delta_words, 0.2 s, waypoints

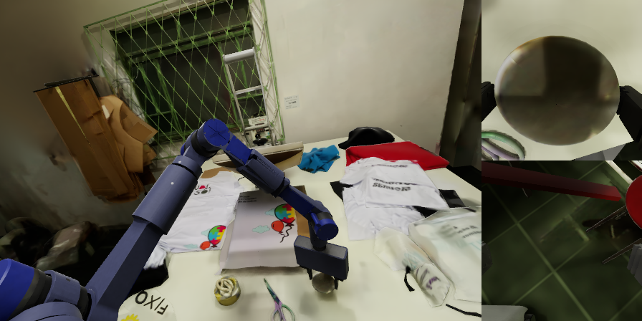R 557 878 -103, 44 80 42, 68 1 -73, 82. L 111 707 498, 0 100 -2, 83 -1 -55, 73. Base. Head 48 31. Camera 775, -10 42 90, 97 22 0

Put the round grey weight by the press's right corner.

R right 0 tipaway 0 L right 2 tipaway 0 close 41 E500500
